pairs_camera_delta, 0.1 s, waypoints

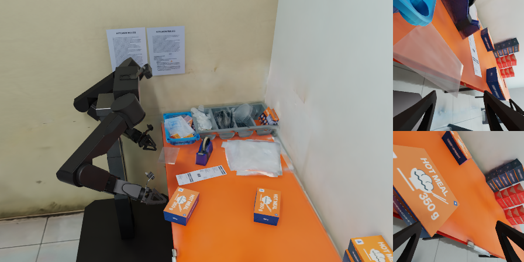R -153 314 1563, 93 34 11, 21 -25 -95, 99. L -243 93 1999, 85 50 -16, 6 -39 -92, 60. Camera 1262, 0 -83 -56

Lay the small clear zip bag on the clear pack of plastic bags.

R: position x=-40 y=+38 z=+3 rotation rx=-14.1 ry=-6.0 rz=-13.7 | L: position x=-11 y=+10 z=+16 rotation rx=-11.4 ry=-3.6 rz=-4.2 grip=+1
